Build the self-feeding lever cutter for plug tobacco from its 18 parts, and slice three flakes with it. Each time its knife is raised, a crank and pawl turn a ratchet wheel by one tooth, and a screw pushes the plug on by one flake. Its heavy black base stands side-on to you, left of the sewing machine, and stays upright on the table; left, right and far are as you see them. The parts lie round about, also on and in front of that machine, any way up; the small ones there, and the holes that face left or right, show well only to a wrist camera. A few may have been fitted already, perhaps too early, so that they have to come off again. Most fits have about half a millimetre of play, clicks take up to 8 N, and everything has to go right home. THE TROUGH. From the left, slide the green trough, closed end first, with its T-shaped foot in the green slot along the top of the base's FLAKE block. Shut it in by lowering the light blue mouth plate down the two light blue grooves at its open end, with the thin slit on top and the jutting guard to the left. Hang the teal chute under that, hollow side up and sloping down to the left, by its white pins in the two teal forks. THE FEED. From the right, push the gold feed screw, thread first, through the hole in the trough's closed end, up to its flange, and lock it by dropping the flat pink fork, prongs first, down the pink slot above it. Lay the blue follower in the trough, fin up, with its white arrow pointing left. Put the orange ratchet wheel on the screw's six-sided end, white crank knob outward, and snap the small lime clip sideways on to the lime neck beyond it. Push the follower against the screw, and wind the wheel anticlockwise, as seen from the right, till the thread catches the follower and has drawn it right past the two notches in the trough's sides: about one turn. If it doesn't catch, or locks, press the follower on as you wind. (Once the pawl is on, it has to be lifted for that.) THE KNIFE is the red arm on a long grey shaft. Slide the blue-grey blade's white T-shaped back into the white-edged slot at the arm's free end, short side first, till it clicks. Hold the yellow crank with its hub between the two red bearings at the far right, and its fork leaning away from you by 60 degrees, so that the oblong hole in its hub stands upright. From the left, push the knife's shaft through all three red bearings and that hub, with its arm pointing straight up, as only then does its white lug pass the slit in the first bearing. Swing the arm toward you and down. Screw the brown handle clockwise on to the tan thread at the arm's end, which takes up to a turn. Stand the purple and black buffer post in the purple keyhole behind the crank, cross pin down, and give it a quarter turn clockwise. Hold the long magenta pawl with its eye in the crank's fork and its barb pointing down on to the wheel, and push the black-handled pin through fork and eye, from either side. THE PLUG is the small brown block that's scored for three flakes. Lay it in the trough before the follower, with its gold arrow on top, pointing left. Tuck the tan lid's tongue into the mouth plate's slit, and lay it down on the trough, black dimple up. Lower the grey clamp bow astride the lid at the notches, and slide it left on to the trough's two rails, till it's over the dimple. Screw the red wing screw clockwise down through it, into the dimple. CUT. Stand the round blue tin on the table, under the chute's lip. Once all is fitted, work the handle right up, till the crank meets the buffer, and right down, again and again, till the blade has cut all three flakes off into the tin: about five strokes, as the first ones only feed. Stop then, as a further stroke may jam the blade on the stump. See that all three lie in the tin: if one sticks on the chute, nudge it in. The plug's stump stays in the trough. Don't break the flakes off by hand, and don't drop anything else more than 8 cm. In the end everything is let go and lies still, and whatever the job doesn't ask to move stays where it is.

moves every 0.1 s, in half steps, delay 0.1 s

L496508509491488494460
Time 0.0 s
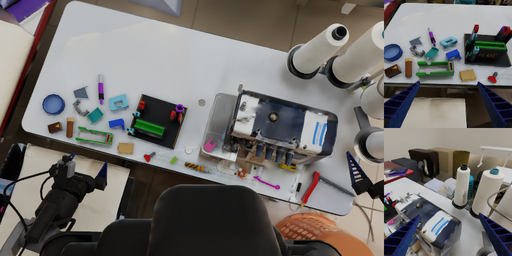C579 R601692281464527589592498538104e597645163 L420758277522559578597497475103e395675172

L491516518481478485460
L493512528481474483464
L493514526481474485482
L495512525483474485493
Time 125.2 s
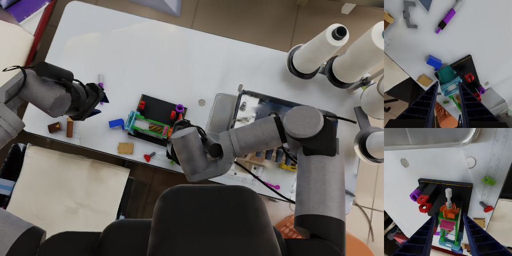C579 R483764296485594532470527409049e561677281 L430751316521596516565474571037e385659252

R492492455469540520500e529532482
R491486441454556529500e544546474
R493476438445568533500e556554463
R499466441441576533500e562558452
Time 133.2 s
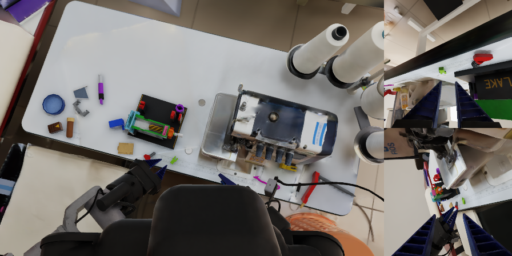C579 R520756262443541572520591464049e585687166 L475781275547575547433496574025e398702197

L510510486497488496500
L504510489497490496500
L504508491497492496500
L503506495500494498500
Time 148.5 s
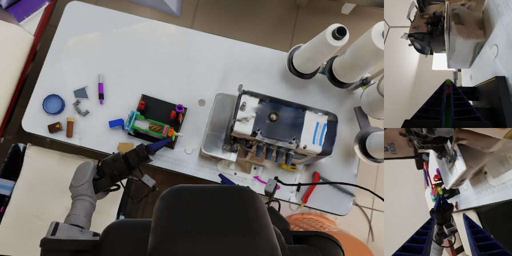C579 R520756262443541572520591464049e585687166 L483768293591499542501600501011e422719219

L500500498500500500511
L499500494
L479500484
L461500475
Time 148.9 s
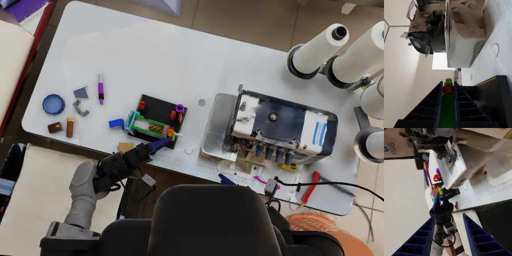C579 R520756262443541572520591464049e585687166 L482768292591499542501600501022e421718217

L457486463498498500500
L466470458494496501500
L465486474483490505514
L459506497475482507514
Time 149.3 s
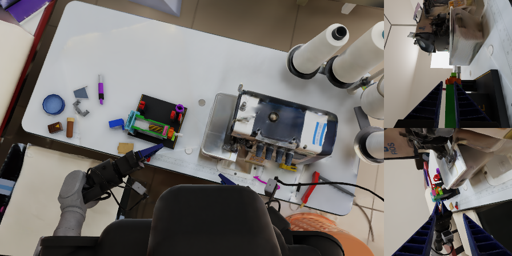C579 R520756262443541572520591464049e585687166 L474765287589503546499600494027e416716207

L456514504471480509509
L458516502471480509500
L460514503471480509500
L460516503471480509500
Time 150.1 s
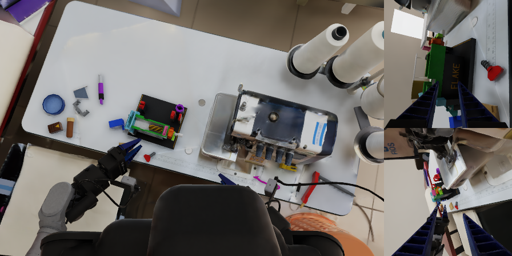C579 R520756262443541572520591464049e585687166 L455772291568540562495587450036e400702195

L465512500472484511500
L466512504472484511500
L471510507470486512500
L471508509470486512500
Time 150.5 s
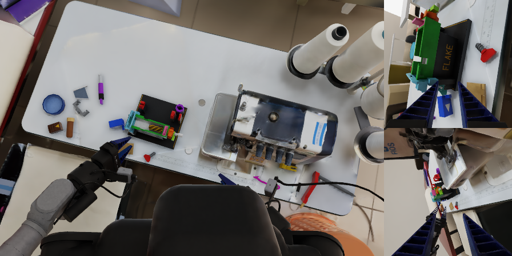C579 R520756262443541572520591464049e585687166 L447775292556556561497574433036e388691204

L474506515470488514500
L477508517470488514500
L478504524470488514500
L482504526470488514500
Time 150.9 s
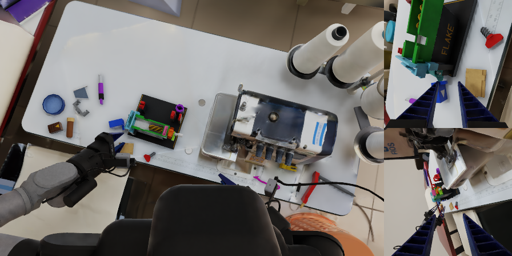C579 R520756262443541572520591464049e585687166 L440778295542576550502554416036e380673233

L483502532470488516500
L485502529470488514500
L485500531470488514500
L482500532470486516500
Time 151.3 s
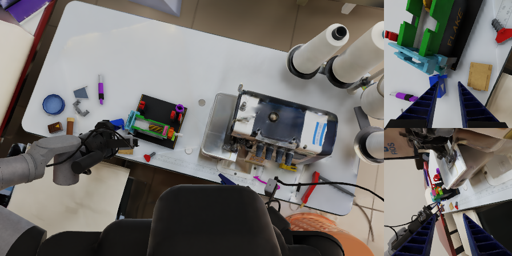C579 R520756262443541572520591464049e585687166 L438779300531588535506535407036e385663251

L482498534470488516500e552464572
L481496530472488515500e549476556
L488498521481490510500
L492494524485492509500
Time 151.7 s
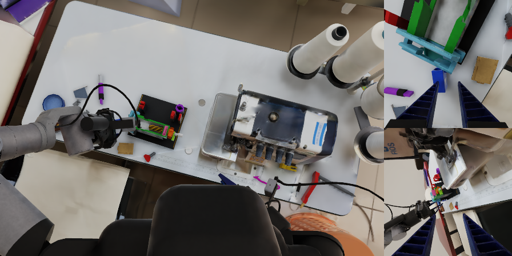C579 R520756262443541572520591464049e585687166 L435779304520596519512516402036e395657265

L486500515482490512500
L490496520484492511500e512520510
L490498514491494506500e495528493
L495500507492492501500
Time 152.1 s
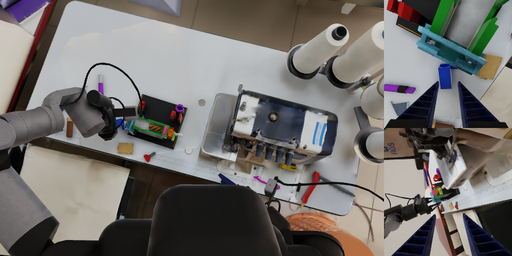C579 R520756262443541572520591464049e585687166 L433778307512599507517505402036e400658270

L493498507489492506500
L494498511487494506500
L495496515489494506500e511528506
L492496514491492506500e508528501
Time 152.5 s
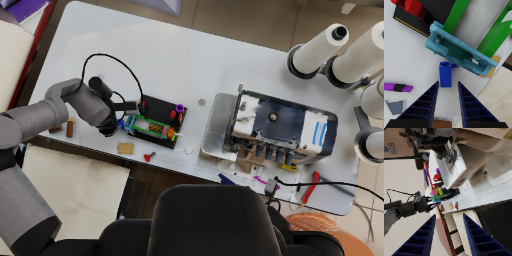C579 R520756262443541572520591464049e585687166 L432778308507600498521497402036e402661271

L499500504494496503500
L499500504
hold
hold
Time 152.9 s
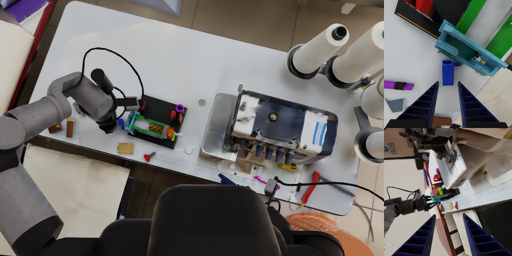C579 R520756262443541572520591464049e585687166 L432778309506600496523494403036e403664271

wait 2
L500512500506498501500
L500522500508498501500
L501524492506500501500
L501520494
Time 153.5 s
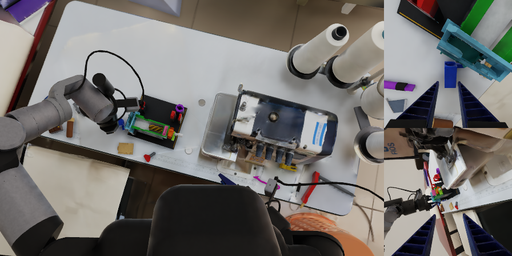C579 R520756262443541572520591464049e585687166 L431781309505600501524500403036e403665271

L503518493e497522493
L500516498e496522491
L500510498
L502506500
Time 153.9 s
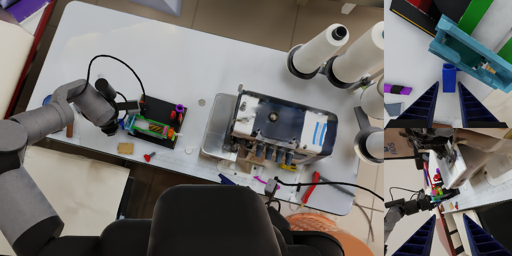C579 R520756262443541572520591464049e585687166 L432783309505600501524500403036e403668270

L500508498
L500512498
L500512500
L500508500
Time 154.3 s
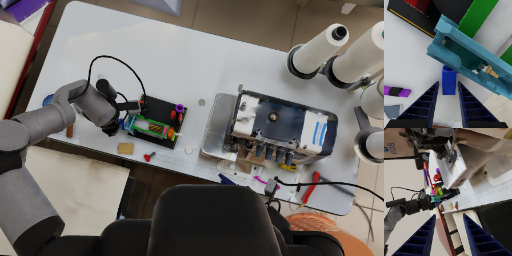C579 R520756262443541572520591464049e585687166 L432785309505600501524500403036e403669270

L500504498500500500464
L500504498500500500464
L500502498500500500477
L500502498500500500478
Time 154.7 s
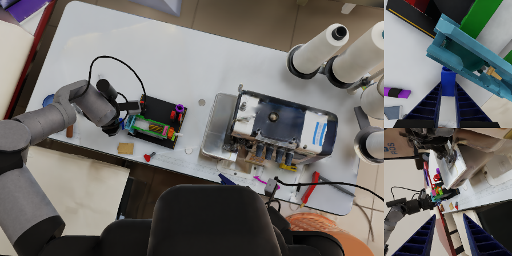C579 R520756262443541572520591464049e586686166 L432785309505600501524500403023e403669270

L500502498500500500478
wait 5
R496490503504494497491 L499492494
R495480505509488494491 L498480488
R493474507511486492494 L498472488498502498490
R493476507511486492500 L500470490
R493482505507490497500 L501478496
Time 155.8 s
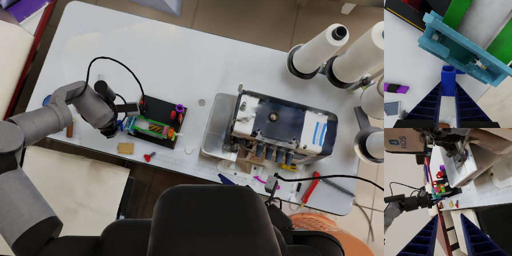C579 R519752263439539569528592472040e590686168 L431781306505600500523498403023e401666269

R494486503506492497500 L504480491500504498490
R496486503506490497500 L503478485498504498490
R497484505506490497500 L503476481498504498490
R497484507507492495500 L507476480497504496490
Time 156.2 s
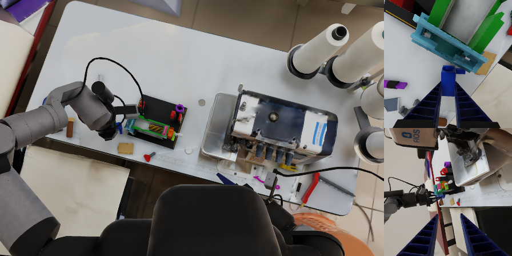C579 R518750264435538566531592477040e594685171 L432777303507600498521497402023e398663268

R497486507507492495500 L505476481498504498490
R495486505506492497500 L505476483498504498490
R494486503506490497500 L505476483498506498490
R494488503506492497500 L503482485
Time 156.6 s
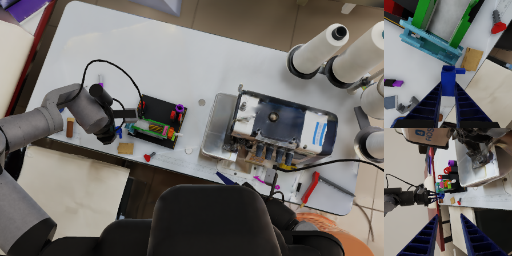C579 R518747265433537564535592483040e597684174 L433773299508600496518495402023e396660266

R497488505504494497500 L514484487497504496490e490498492
R497488505504492497500 L520486486
R495486505506490497500 L523486483499504496490
R495486505506490497500 L521486484499506496490
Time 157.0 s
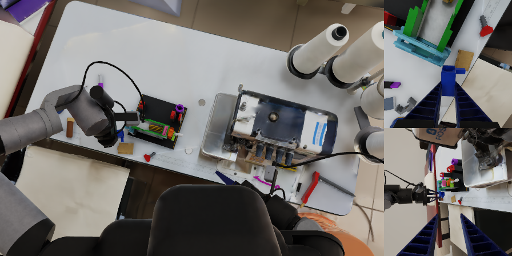C579 R517745266431537562538592487040e601683177 L436771295510599495515493401023e395659265

R495486505506492497500 L522484488499504496490
R497486505505492495500 L522484488499504496490
R497486505505490495500 L522484488
R495488505506490497500 L520486488500504498490
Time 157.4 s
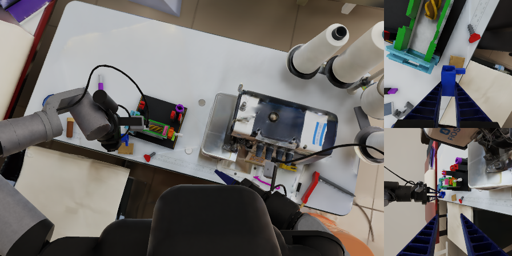C579 R517742267428537559541591493040e605682181 L440768292512599493512492401023e394658265

R495488505506492497500 L523486492499506496490
R497488505506492497500 L524486496501504496490
R497486505506492497500 L526486497501502496490
R497486505506490497500 L528486497501504496490
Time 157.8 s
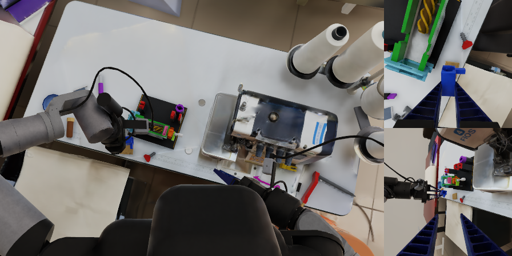C579 R516740267426537556543590498040e608681185 L445766290515599493509492401023e395657265

R497486507505490495500 L530486496501504496490
R497486507505492495500 L531488494501504496490
R495486505506492497500 L529488495501504496490
R497488505504492497500 L528488495501504496490
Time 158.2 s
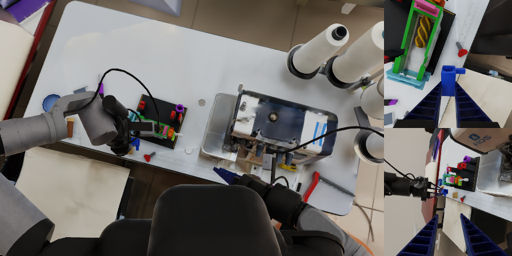C579 R516738268423537553546589504040e611679190 L451764289517598493507492401023e395657266

R498492502502494498500 L528486497503504495490
R498496502 L530486498503504495490
L530486496501504496490e500508500
L530486496501504496490e500510500
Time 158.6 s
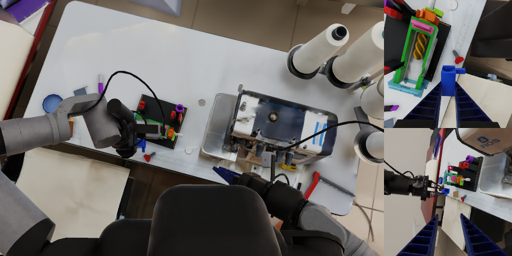C579 R515737269423537551546588506040e612679192 L456762288520598494504493400023e396657266

L527488493501504496490
L528488495503504495490
L528488495501504496490
L528488497501504496490
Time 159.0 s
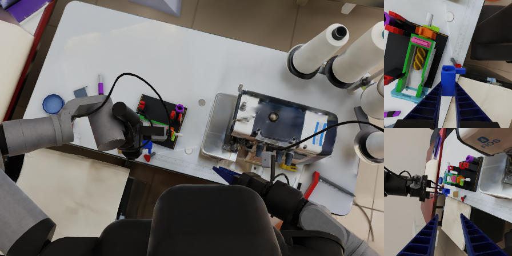C579 R515737269423537551547588506040e613679192 L461760286523597494501493400023e396658267

L528486497503504495490
L528486495503504495490
L529486495503504495490
L530486496503504495490
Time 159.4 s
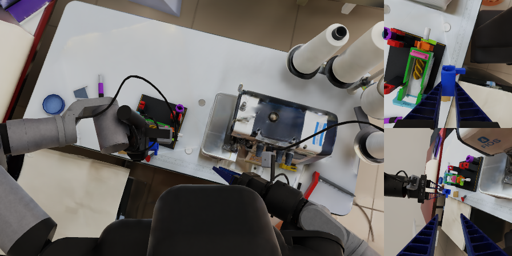C579 R515737269422537551547588506040e613679192 L467758285525597495499495400023e398658268

L529486495503504495490
L529486495503504495490
L529486495503504493490
L528486497503504495490
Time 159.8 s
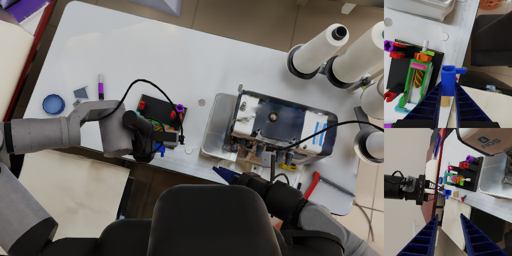C579 R515737269422537551547588506040e613679192 L472756283529596496496497400023e399658269

L528488495503504495490
L528486495503504495490
L528486495503504495490
L529486495505504495490
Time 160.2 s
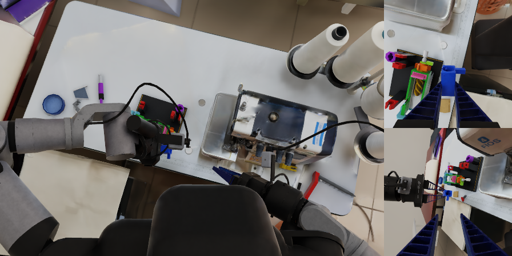C579 R515737269422537551547588506040e613679192 L477754282531595497494498400023e400659270

L529486493503504495490
L529486493503504493490
L528484495503504495490e504512501
L527486493503504495490
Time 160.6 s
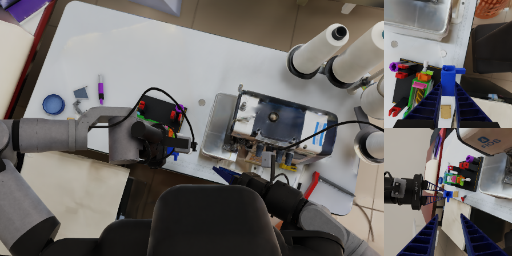C579 R515737269422537551547588506040e613679192 L483751281534594498491501400023e401659271

L527488491503504495490
L525488491503504495490
L527486491503504495490
L527486491505504495490
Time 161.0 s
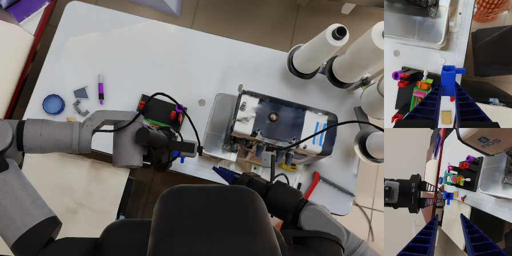C579 R515737269422537551547588506040e613679192 L488749279538593499489503401023e403661272

L527486491505504495490
L525486491505504495490
L525486493505504495490
L523486494503504495490
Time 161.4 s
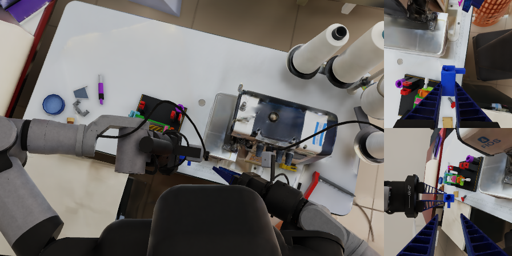C579 R515737269422537551547588506040e613679192 L493747277541591501487507401023e404662273

L514492497
L512492498504502497490
L515490495
L519490492503502495490
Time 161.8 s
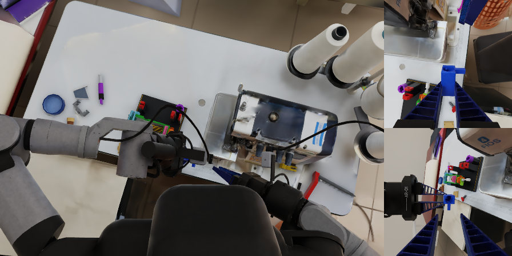C579 R515737269422537551547588506040e613679192 L497746275543590502486508401023e406663273

L518490497503502495490
L515492493
L513492495502502498490
L512492498504502497490
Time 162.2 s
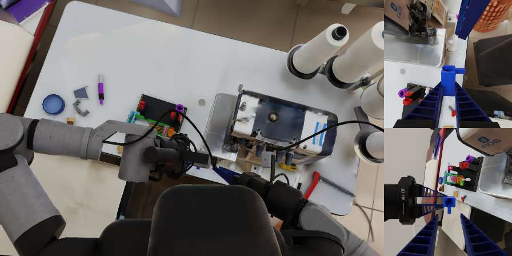C579 R515737269422537551547588506040e613679192 L500744274545589502485510402023e407663274

L510492498
L509494496502502498490
L508494499
L510494498504502497490
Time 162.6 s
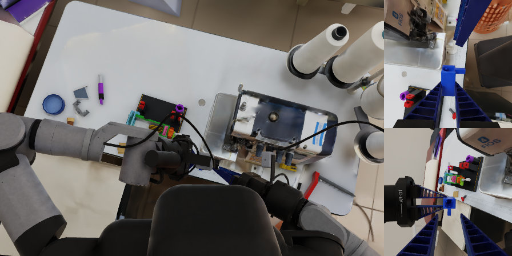C579 R515737269422537551547588506040e613679192 L501743274546589503484511402023e407664274

L508494499
L506496497
L506496499
L506496499
